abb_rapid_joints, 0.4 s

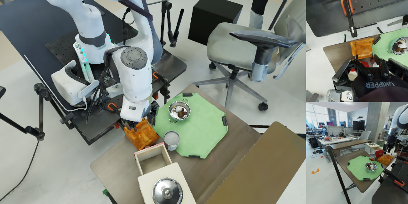R joints -11 18 0 -146 -2 166 1, 449 -85 112, 3 0 -100, 17 99 0, 62. Camera 760 -299 810, -43 37 -82, 65 76 0
MoveAbsJ [-11.4,18.1,0.2,-146.0,-1.7,165.9,0.6], vmax, fine, tool0;
g_MoveTo 62.3;

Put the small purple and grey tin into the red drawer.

MoveAbsJ [-3.3,21.3,-3.8,-139.2,2.5,160.5,23.5], vmax, fine, tool0;
g_MoveTo 73.0;
